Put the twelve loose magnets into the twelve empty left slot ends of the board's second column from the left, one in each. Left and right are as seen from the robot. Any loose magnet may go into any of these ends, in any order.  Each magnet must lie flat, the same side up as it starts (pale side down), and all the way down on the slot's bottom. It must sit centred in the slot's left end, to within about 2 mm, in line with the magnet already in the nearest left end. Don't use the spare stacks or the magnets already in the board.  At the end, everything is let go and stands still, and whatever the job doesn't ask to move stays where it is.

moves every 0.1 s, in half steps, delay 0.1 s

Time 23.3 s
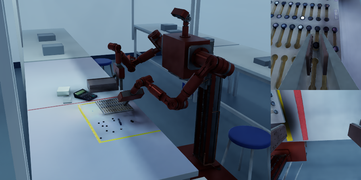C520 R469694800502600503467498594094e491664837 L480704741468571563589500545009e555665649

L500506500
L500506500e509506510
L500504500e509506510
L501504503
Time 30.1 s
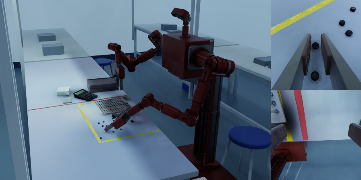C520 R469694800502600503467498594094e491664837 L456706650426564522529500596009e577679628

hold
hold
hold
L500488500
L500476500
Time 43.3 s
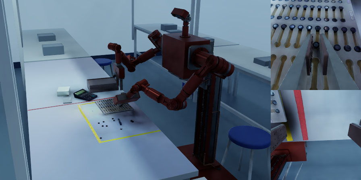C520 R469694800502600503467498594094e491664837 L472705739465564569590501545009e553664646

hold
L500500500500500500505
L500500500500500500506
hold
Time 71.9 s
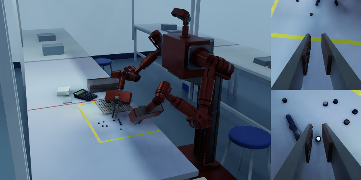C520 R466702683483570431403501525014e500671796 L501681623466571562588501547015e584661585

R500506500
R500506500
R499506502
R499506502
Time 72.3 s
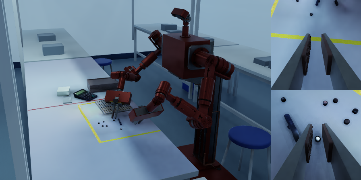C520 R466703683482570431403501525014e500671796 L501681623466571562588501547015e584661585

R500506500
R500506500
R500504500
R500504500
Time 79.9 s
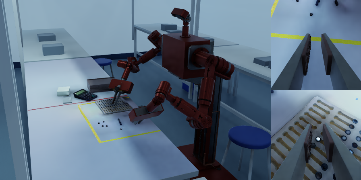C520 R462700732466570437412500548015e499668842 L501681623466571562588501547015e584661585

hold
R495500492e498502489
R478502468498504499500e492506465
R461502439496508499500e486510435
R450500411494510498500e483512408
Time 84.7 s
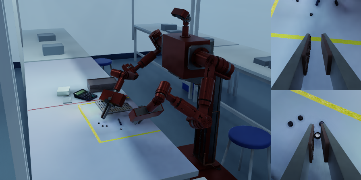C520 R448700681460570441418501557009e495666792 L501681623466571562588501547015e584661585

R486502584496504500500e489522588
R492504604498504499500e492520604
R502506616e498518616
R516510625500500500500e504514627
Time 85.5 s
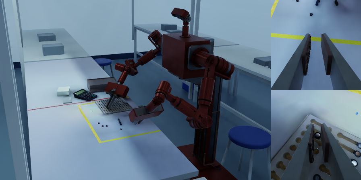C520 R455702725460569440417501556009e496670833 L501681623466571562588501547015e584661585

R524506545e509494544
R508502518e505498517
R503502503
hold
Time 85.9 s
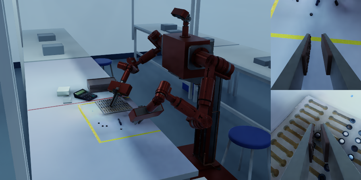C520 R458703731461570441417501556009e498669840 L501681623466571562588501547015e584661585

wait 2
R500502500
R500504500
R500504500
R497504501
R497504501
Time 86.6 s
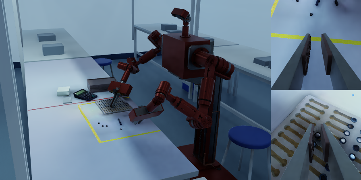C520 R458703731461570440417501556009e498669840 L501681623466571562588501547015e584661585

R500506500
R500506500
R500506500
hold
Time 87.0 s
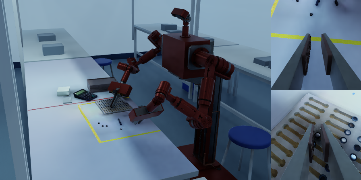C520 R458704731461570440417501556009e499669841 L501681623466571562588501547015e584661585

hold
Re510508497
Re510508497
hold
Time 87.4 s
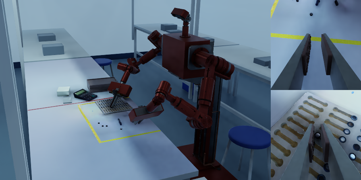C520 R458705731461570441417501556009e499670841 L501681623466571562588501547015e584661585

hold
hold
R500500500500500500506
R500500500500500500506
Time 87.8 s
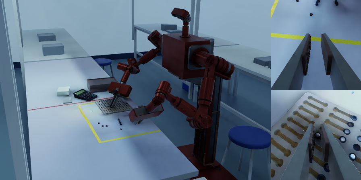C520 R458705731461570441417501556010e500670841 L501681623466571562588501547015e584661585

hold
hold
R499490497499500502500
R496480494497500503500
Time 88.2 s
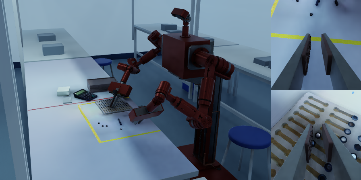C520 R458705731461570441417501556014e500670841 L501681623466571562588501547015e584661585

R499476497
R502474505503500499500
R502482505
R500490500
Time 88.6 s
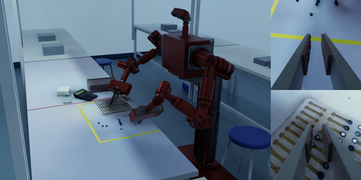C520 R458700732460570441417500556014e498669840 L501681623466571562588501547015e584661585

hold
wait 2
R496500494e498500493
R481498476498502499500e494504476
R464498453494506498500e489506453
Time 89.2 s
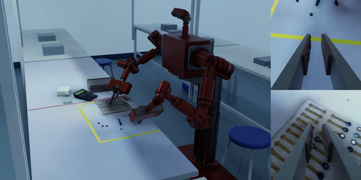C520 R456700730461571441417501556014e497669836 L501681623466571562588501547015e584661585

R450496433494508500500e486506433
R446498416494508500500e484504415
R450498405494508500500e486500403
R457500397496508499500e491496392
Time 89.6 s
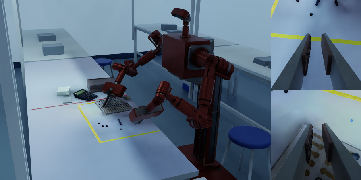C520 R446700716457568441421504561014e495670823 L501681623466571562588501547015e584661585

R464504389498506499500e495488385
R477506389500504500500e501482387
R492508395502502501500e508478392
R504510403504500501500e513476400
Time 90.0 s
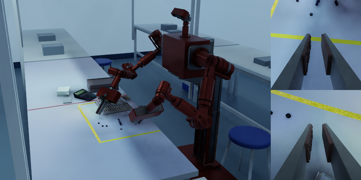C520 R439702691455568443424505565014e494667798 L501681623466571562588501547015e584661585

R512510415506498500500e515474412
R514506433506498502500e515476429
R516506451504498501500e514482450
R510504472e508488471
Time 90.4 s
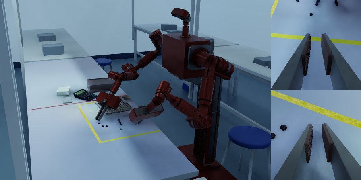C520 R441704677455570445424502565014e497663783 L501681623466571562588501547015e584661585

R504500489e502494488
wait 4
R500502500
R501504498
R500506500
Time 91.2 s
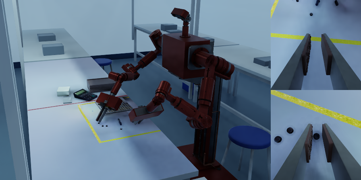C520 R442704675455571445423501564014e498662780 L501681623466571562588501547015e584661585

R500504500
R500504500
R501506498
R501506498
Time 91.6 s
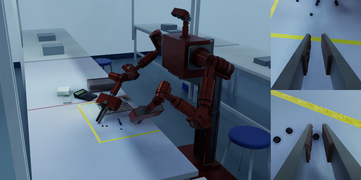C520 R442705674455570445423501564014e498662780 L501681623466571562588501547015e584661585

R500506500
R500504500
R502504501
hold
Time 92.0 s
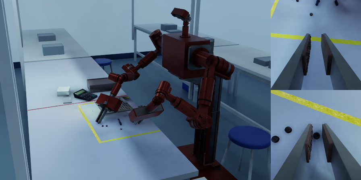C520 R442706674455570445423501564014e498662780 L501681623466571562588501547015e584661585

hold
hold
hold
R500500500502500501491
R500500500502500501491
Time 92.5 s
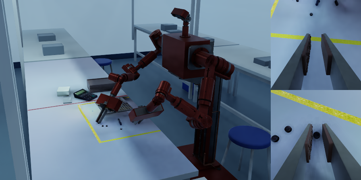C520 R442706674455570445423501564011e498662780 L501681623466571562588501547015e584661585

hold
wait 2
R500488500
R500478500
R500472500
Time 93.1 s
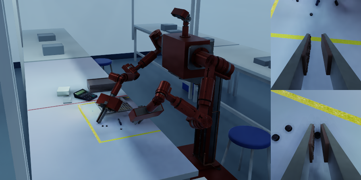C520 R442705675455571446423500564009e498662780 L501681623466571562588501547015e584661585

R498474499
R498486499
hold
hold
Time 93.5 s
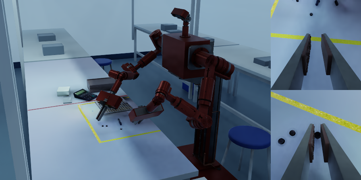C520 R442701674455571446423500564009e497661780 L501681623466571562588501547015e584661585

hold
R497500508e499504508
R490498526496502499500e492512529
R481496551494502500500e486520557
R478500577494502500500e483528581
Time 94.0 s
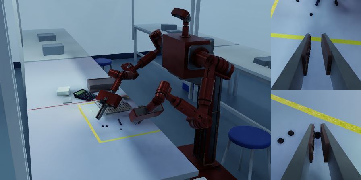C520 R441700678455570444424502564009e496662784 L501681623466571562588501547015e584661585

R486502597e484528601
R497504614497498501500e487528617
R512508619e496524626
R526514627502496501500e503516631
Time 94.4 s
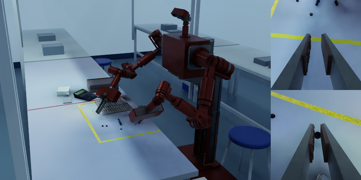C520 R440699702455567441423504564009e493668809 L501681623466571562588501547015e584661585

R541512620504492501500e511508628
R551514610506492500500e515502616
R554514592507492498500e516496595
R543512573506494500500e515494574
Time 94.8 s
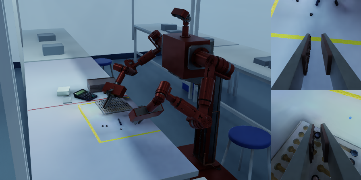C520 R451702724458569441419501559009e495669831 L501681623466571562588501547015e584661585

R528508545504496500500e511496545
R511504517e505498517
hold
hold
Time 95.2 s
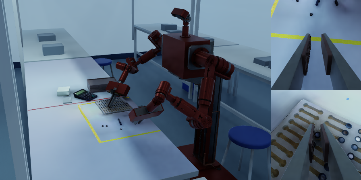C520 R454703730460570442418501557009e497668838 L501681623466571562588501547015e584661585

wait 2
R500502500
R500504500
R500506500
R500506500
R499504502
R499504502
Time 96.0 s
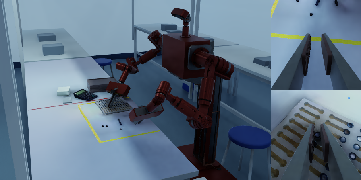C520 R454704730460570441418501557009e497669839 L501681623466571562588501547015e584661585

R500506500
R500506500
hold
hold
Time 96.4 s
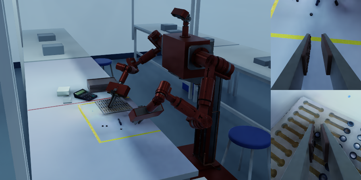C520 R454705730460570441418501557009e497669839 L501681623466571562588501547015e584661585

hold
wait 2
R500500500500500500514
R500500500500500500506
hold
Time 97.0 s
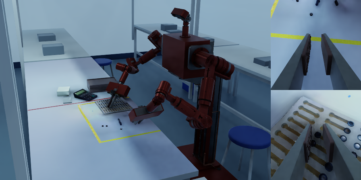C520 R454705730460570441418501557016e497669839 L501681623466571562588501547015e584661585

hold
R497490497497500501500
R495480492495500502500
R499476497499500502500
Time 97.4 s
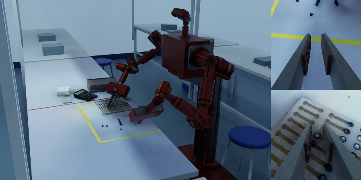C520 R454704730460570441418501557015e497669839 L501681623466571562588501547015e584661585

R504474506503500499500
R502482505
R499494502
hold
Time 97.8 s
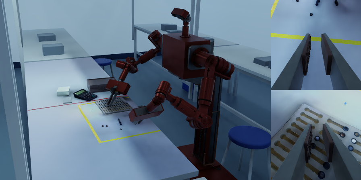C520 R454700730460570441418501557015e496668838 L501681623466571562588501547015e584661585

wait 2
R496498492e495500490
R489500472e491502473
R479500447496502499500e489506449
R473500422494502498500e488506429
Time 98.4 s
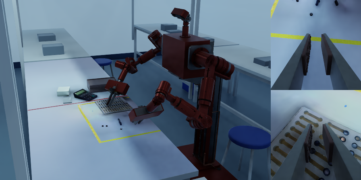C520 R451700725459570441419502558015e494668832 L501681623466571562588501547015e584661585

R473500400494500498500e488504410
R477500387494498498500e491500397
R488502376e496496388
R499506376498498499500e502488384
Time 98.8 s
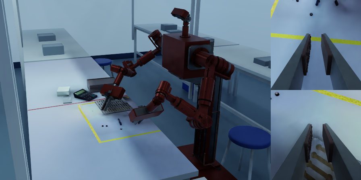C520 R446701702461569439419505558015e493668812 L501681623466571562588501547015e584661585

R512506370500494500500e507482381
R523508379503494499500e514478386
R530504390504494501500e518474398
R535506404505492504500e522474410
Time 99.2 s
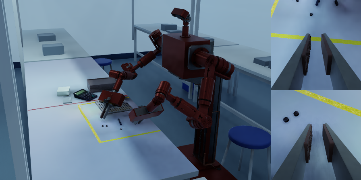C520 R449703680463569438417505556015e494665792 L501681623466571562588501547015e584661585

R535504423505492504500e522478427
R528504446504494501500e519482449
R518502468e511488470
R507500488e504496489
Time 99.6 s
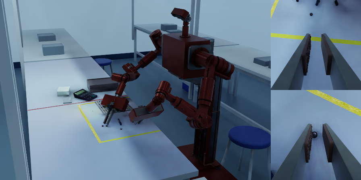C520 R456704664465571439414502551015e498661778 L501681623466571562588501547015e584661585

hold
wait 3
R500502500
R500504500
R500504500
